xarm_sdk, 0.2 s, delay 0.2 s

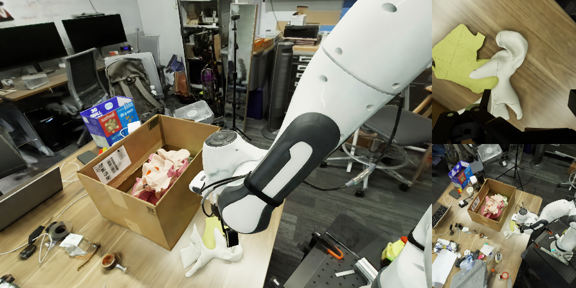R 387 164 165, -2 1 -100, -91 41 2, 87. Camera 116 389 760, 64 -49 -60, -64 -77 -5
arm.set_servo_cartesian([387.4, 163.6, 165.1, 178.7, -0.1, -114.3])
arm.set_gripper_position(844)

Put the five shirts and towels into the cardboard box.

arm.set_servo_cartesian([388.7, 163.1, 141.0, 180.1, 0.3, -114.8])
arm.set_gripper_position(845)
